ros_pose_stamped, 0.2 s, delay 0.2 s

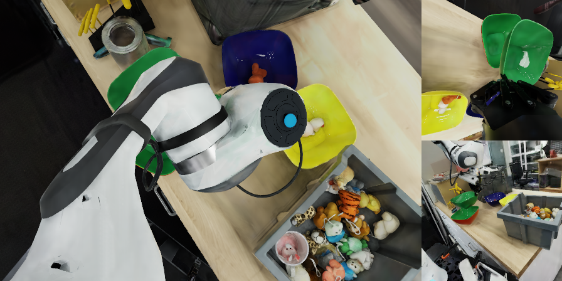R 543 91 201, 5 40 -91, 8 91 41, 3. Camera 394 -31 863, 15 11 -98, 58 -82 0
pose: {position: {x: 0.5429, y: 0.0906, z: 0.2011}, orientation: {x: 0.045, y: 0.977, z: 0.207, w: 0.016}}
gripper: {position: 0.0027}

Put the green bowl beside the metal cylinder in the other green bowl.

pose: {position: {x: 0.5234, y: 0.0907, z: 0.1926}, orientation: {x: -0.112, y: 0.970, z: 0.213, w: -0.022}}
gripper: {position: 0.0000}
